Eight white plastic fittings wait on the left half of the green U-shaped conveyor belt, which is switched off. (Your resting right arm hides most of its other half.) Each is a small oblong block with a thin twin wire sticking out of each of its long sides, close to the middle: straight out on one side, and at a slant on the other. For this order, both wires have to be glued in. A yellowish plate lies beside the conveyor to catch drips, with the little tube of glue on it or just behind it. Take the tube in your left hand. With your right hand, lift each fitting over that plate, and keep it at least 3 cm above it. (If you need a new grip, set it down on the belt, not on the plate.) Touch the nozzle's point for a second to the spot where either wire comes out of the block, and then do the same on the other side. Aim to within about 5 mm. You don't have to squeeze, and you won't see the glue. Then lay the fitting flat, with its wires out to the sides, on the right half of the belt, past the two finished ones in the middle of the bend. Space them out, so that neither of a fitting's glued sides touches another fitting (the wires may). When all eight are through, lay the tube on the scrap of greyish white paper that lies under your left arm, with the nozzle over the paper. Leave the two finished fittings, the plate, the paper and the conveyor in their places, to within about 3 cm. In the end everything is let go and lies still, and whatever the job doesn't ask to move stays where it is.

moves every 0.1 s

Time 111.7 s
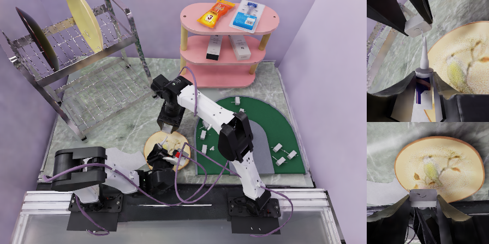C561 R493714360490599507594512469038 L486721346514517598573565478026

R510500500500501496490
R505499502
R502499503
R501498503
R500498503
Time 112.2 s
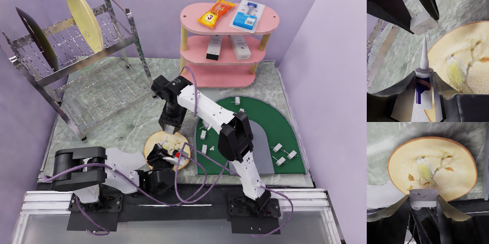C561 R495715360494600506595508469038 L486721346514517598573565478026

R499498502
R499498502
R499498502
R498498501
R499498501
R499498501
R499498500
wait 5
R497499496500499500490
R495499492500497500490
R493500488499496499490
R492500485499496499490
R491500485499496499490
R491500485499496499490
R494500489499497499490
R496500492
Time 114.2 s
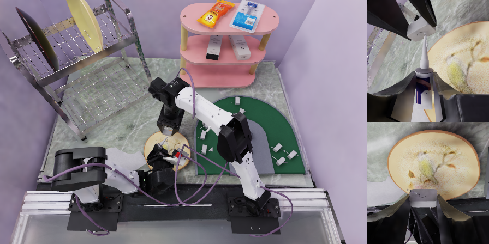C561 R493715358493600506595508471038 L486721346514517598573565478026

R498500494
R498501494
R498501494
R498501494
R498501494
R498501495
